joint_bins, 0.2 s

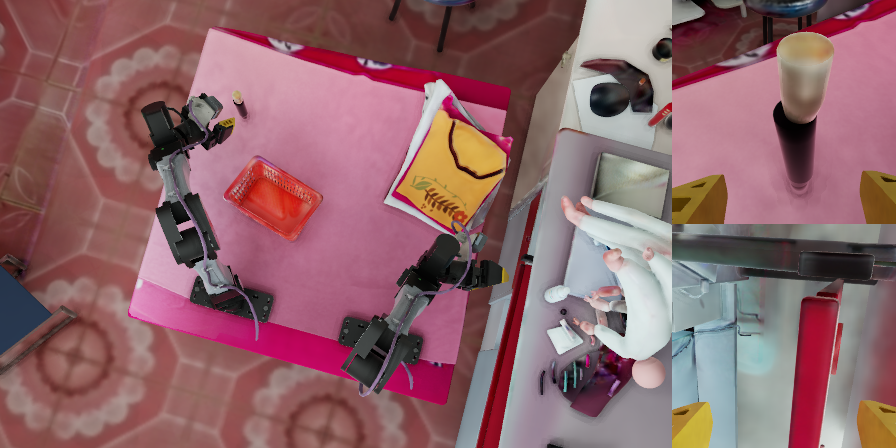R joints -19 67 18 17 58 -64, 202 -407 129, 16 -95 -28, 8 -27 96, 61. L joints 36 105 64 -9 56 44, 419 325 127, 78 -46 -43, -51 -86 1, 56. Camera -100 -104 1957, 18 5 -98, 27 -96 0

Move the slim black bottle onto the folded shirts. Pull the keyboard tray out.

128 128 128 129 128 128 165 128 128 128 128 128 128 151
